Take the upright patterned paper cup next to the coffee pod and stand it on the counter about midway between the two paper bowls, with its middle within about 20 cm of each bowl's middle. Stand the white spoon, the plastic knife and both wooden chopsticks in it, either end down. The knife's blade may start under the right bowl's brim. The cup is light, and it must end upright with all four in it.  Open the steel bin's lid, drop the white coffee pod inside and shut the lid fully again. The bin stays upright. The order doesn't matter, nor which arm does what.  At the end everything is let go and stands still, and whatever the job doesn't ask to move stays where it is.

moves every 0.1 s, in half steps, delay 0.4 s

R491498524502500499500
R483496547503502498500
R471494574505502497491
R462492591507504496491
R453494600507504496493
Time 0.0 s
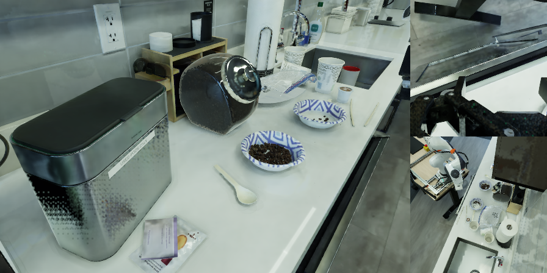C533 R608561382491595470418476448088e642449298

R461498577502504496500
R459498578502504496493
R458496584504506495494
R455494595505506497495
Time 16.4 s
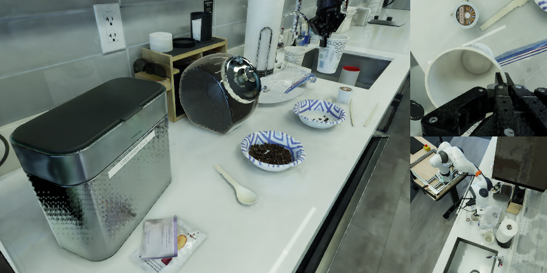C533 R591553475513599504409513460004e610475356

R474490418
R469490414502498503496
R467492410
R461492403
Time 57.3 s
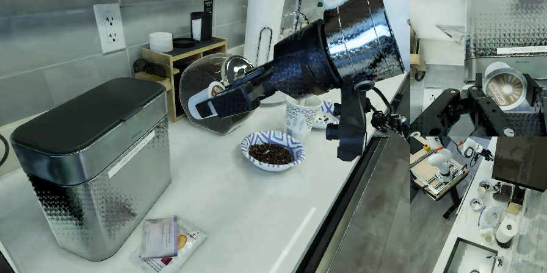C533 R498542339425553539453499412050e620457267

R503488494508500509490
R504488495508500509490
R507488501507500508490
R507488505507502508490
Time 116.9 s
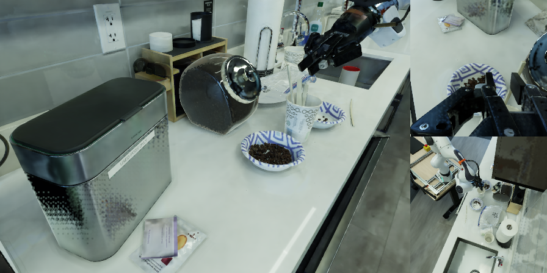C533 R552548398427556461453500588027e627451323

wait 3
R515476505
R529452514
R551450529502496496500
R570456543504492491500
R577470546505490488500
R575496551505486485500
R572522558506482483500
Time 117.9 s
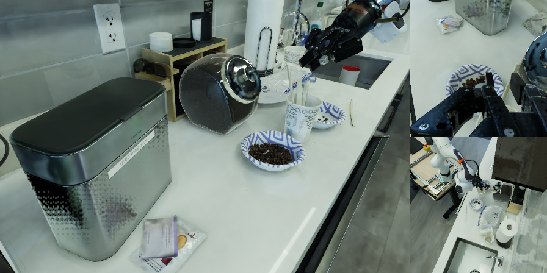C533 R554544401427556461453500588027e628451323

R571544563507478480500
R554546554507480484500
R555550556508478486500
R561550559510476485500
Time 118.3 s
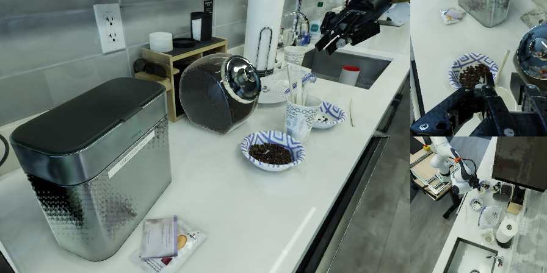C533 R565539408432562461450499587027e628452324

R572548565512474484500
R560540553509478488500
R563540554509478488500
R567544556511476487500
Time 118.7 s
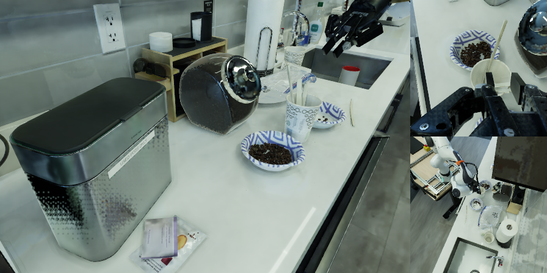C533 R573544416440570460445500583027e625454331

R572546562512474484500
R561540550507476489500
R562542552507476489500
R567544556509476488500
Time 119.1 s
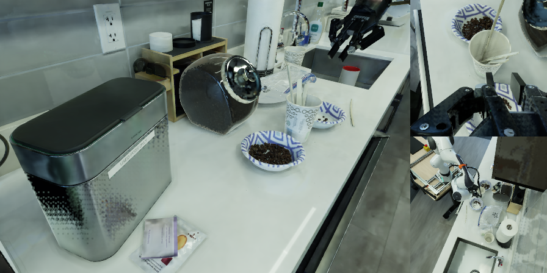C533 R581549424449576461439500579027e621458338

R574548561511474487500
R564540551507476489500
R565542553510476490500
R567546556512476489500
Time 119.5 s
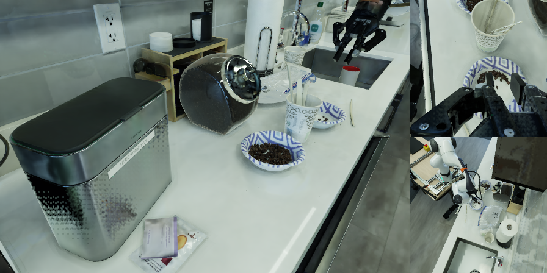C533 R589553432458582462433500574027e619462344

R573548564514474488500
R561544555510478490500
R563548558512478489500
R568554563515476489500
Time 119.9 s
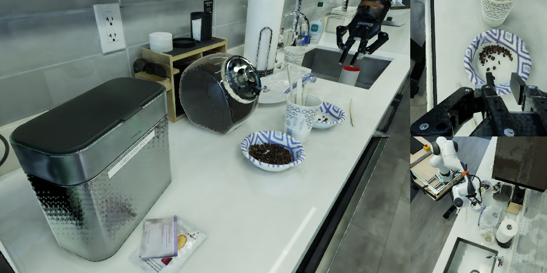C533 R597557439466587464427500569027e618466349

R575558568516474488500
R564550556513476490500
R564556556513476490500
R565562557516474488500
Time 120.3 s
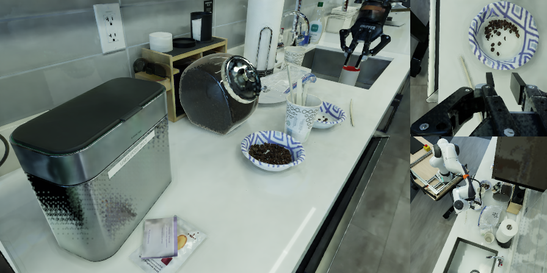C533 R605562447474591468423500563027e617470354

R568568558518472487500
R559562547513476490500
R551562538511478491500
R544558533512478493500
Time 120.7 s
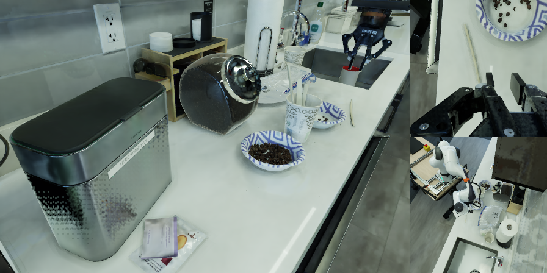C533 R613567456482595474418500557027e617473357

R540556526510478494500
R535552517509480495500
R531548510507482496500
R528544505505484497500
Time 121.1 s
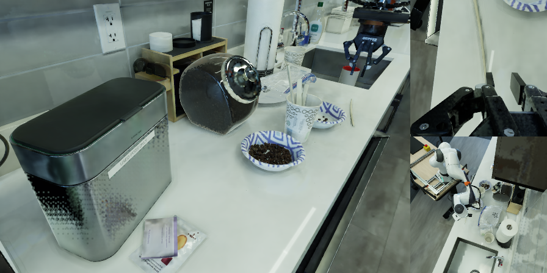C533 R619574462488597480414500551027e616476360

R526542501503486498500
R525540500502486496500
R523540501502486496500
R522540499502486496500
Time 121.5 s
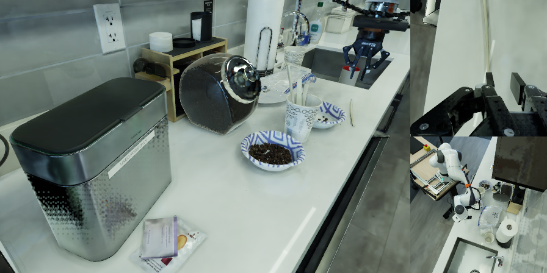C533 R622578466492599485411500546027e616478361

R519536496502486499500
R515532494500488500500
R513526490498488501500
R511524491498490501500
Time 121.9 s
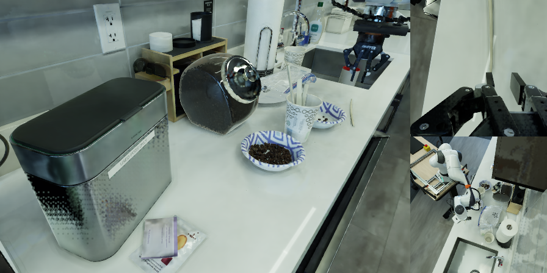C533 R624580467494599488411500545027e616478361

R511524491498490501500
R511524491498490501500
R509522492498492501500
R507516496
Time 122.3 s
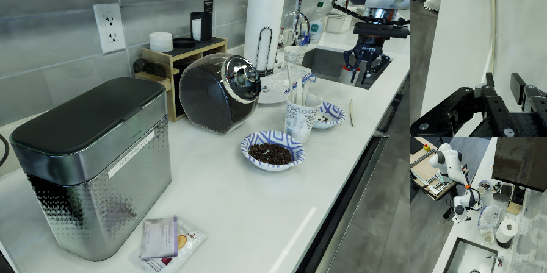C533 R624581468494599488410500544027e616478362

R503508498
hold
hold
R498496501
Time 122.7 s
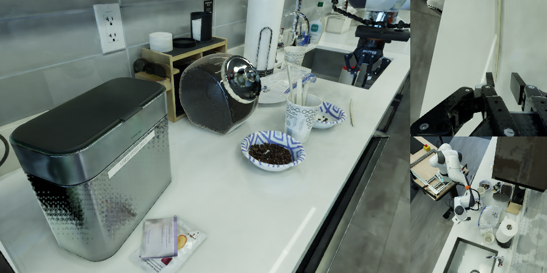C533 R626584467495599487408500540027e616479362

R498496501
R500496500
R500496500
R500496500
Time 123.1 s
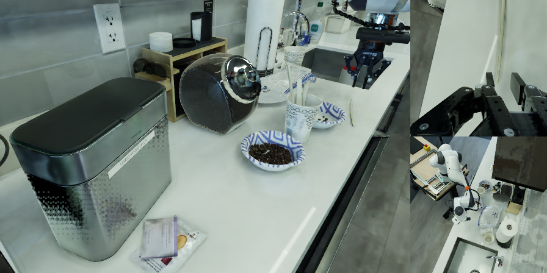C533 R626585467495599487408500540027e616479362

R500496500
R500496500
R500496500
R500496500
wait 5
R496512498
R493522495499504498500
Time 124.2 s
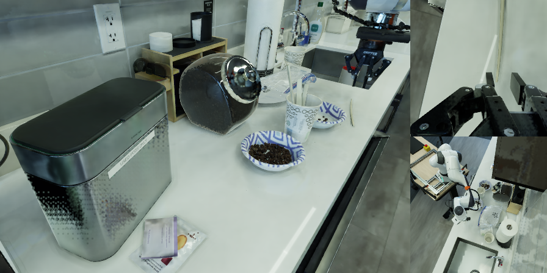C533 R626584467494599487408500540027e616479362

R492540493
R491556492499508498500
R494562494499508498500
R496560498502508499500
R499550503502508499500
R498540504503508501500
R498532504501506502500
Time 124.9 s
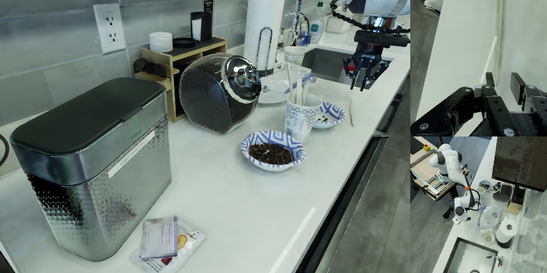C533 R624589465495599486408500540027e616480363

R496528505501506502500
R496526505501506502500
R497526506501506502500
R497526506501506502500
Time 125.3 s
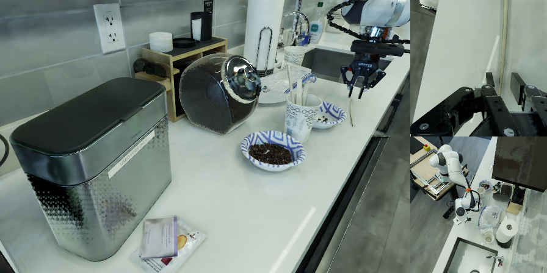C533 R625594465496599487409501540027e615481364

R497526506502506503500
R495526507502506503500
R495528507502506503500
R495524507501506502500
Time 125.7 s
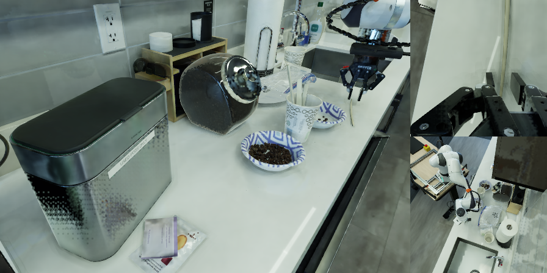C533 R625596465496599486409502540027e615482364

R495520507501506502500
R495516507504506502473
R495514507504506502473
R495514507502506503476
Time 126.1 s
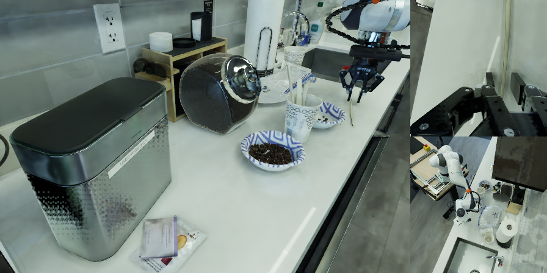C533 R625598465496599486409502541027e615482365

R498514504501504502486
R501512502500504500495
R503512501500502500495
R503512501500502500495
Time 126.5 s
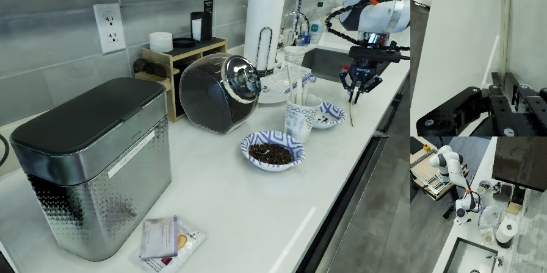C533 R624598465494599487409500542005e615483365

R503512501
R503512501
R503512501
R503512501
R503502501
R503490501
R503472501
R503454501501500497495
R500410500506500494495
R500368496511498491495
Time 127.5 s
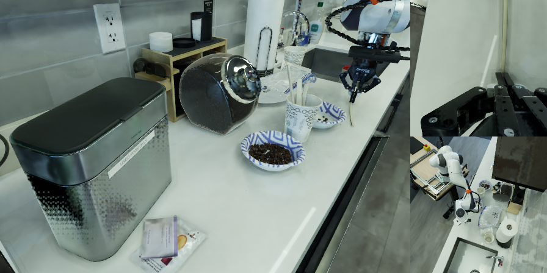C533 R624598466494599487410500543004e615482365

R492346482521490488495
R482342464529482486495
R474356450533476486496
R471372436533474486495
R480416440523480492495
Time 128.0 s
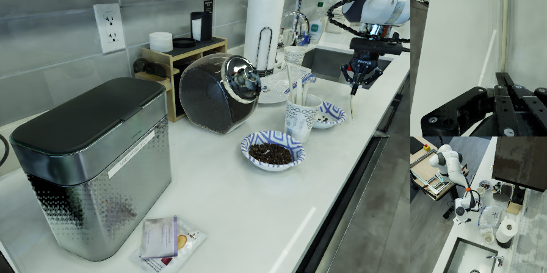C533 R624586469497600494409499541004e616477360

R490454446511488496495
R504480459503494498495
R512494472
R511494482
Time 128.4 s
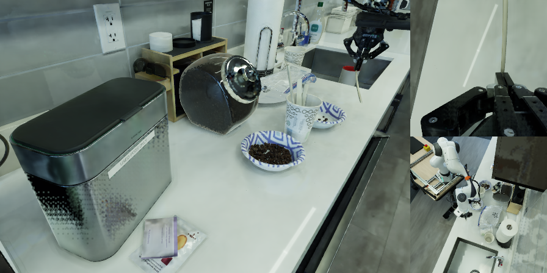C533 R619566467504599511405500530004e616465348

R508492486
R505488488
R501488490
R501490495
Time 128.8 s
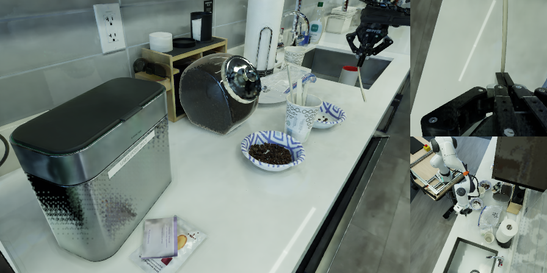C533 R619566463503599513404499529004e618461342

R501496497
hold
hold
hold
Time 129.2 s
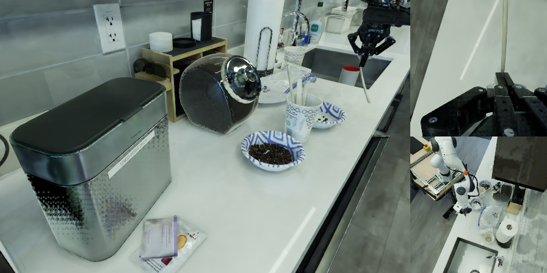C533 R620564462504599513404500528004e619460341

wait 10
R500498504
R500498504
R500498504
hold
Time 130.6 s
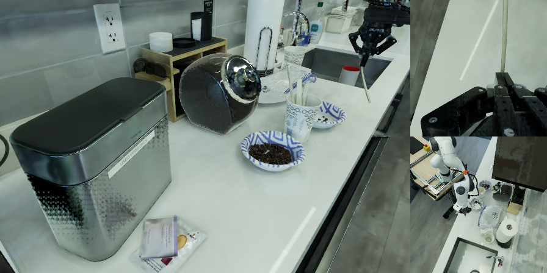C533 R620564461504599513404500528004e619460340

hold
hold
hold
hold
R486484487508500498495
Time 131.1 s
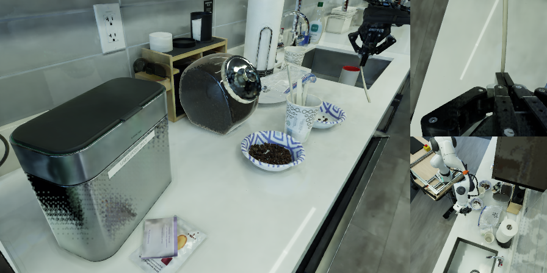C533 R620564462504599513404500528004e619460340

R473468476516498496495
R445440456530492492495
R423418429540488493495
R410404406545486498495
R404402391547484501495
R407402385546482504496
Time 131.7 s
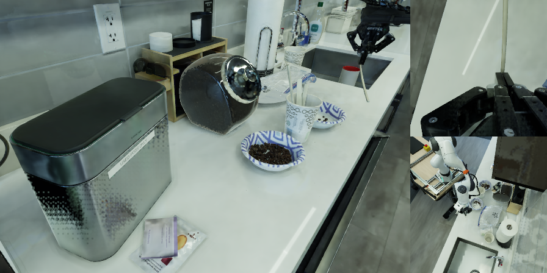C533 R618561464510598520404504528004e620458336

R407406385546482504495
R408406387546482504495
R408406391548482503496
R413408395548482503495
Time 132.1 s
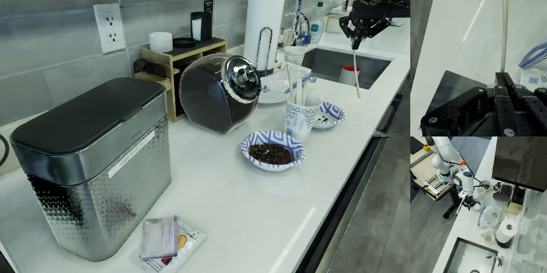C533 R605546456516588544403506523004e629451321

R418410397547482501495
R429426404541486500495
R440440410536488498495
R450452416531492498495
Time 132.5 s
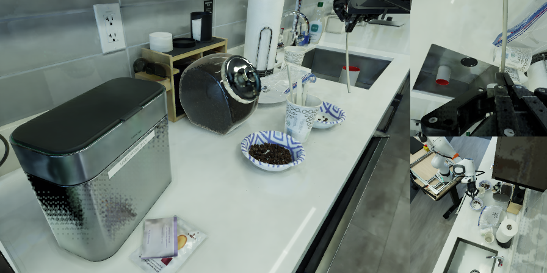C533 R590531444513573567401502516004e640449307

R471468436521494497495
R472478435519496496496
R469480433520496495495
R457482425523496496495
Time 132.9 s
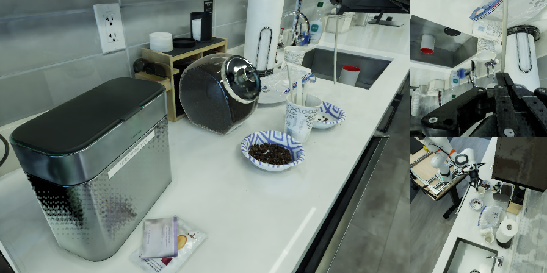C533 R577520433507558581400499509004e645449296

R469488437519496496495
R470504434519496496496
R466518432519496496496
R466524432519496496496
